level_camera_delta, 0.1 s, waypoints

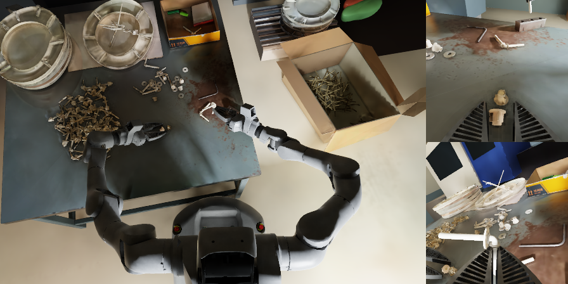R 6 1270 630, -77 29 57, 64 42 64, 5. L -255 1368 569, 72 57 40, 50 -1 -87, 36. Camera 1389, 0 94 34, 100 0 0

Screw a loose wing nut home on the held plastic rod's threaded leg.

R500500500500500500495 L496500505501499500501
